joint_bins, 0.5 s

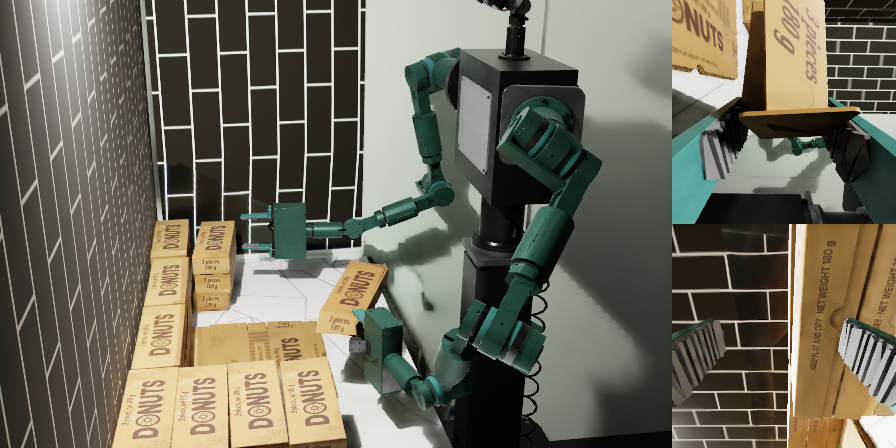R joints -105 88 101 -86 25 -19 71, 547 -377 174, 100 -5 0, 0 0 -100, 80. L joints 55 43 19 -86 -53 -55 -80, 310 196 166, 26 -97 0, 0 0 100, 49. Camera 523 1712 954, -10 -93 -34, -99 11 0

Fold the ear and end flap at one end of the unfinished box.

128 128 128 128 128 128 128 255 120 129 135 139 136 120 113 123
